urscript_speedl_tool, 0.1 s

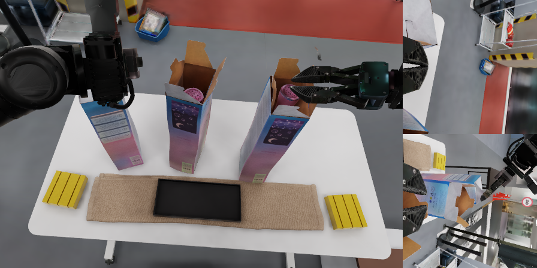R 228 443 387, -91 32 26, 23 -14 96, 17. L -151 475 472, -9 66 74, 99 -1 13, 0. Camera 937, 5 86 50, 100 -5 0

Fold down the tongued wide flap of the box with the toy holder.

speedl(in_tool([0.000, 0.000, 0.000, 0.00, 0.00, 0.00]), a=5) # right
rq_move(207) # right
speedl(in_tool([-0.023, -0.157, -0.020, 0.00, 0.00, 0.00]), a=5) # left
rq_move(255) # left
